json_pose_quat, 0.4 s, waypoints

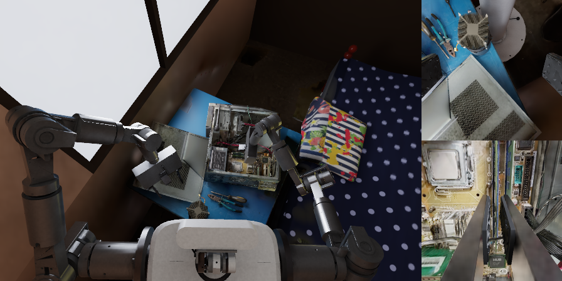R 518 -188 71, 2 5 -100, 99 -11 1, 8. L 265 168 333, -33 -24 -91, -60 80 0, 94. Camera 7 20 1339, 42 -1 -91, 1 -100 2
{"right": {"position": [0.518, -0.188, 0.071], "rotation": [0.015, -0.746, -0.666, -0.024], "gripper": 0.008}, "left": {"position": [0.265, 0.168, 0.333], "rotation": [0.198, 0.309, -0.928, 0.065], "gripper": 0.094}}

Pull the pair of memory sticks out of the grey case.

{"right": {"position": [0.518, -0.184, 0.069], "rotation": [-0.001, -0.746, -0.666, -0.003], "gripper": 0.007}, "left": {"position": [0.265, 0.168, 0.332], "rotation": [0.198, 0.308, -0.928, 0.065]}}
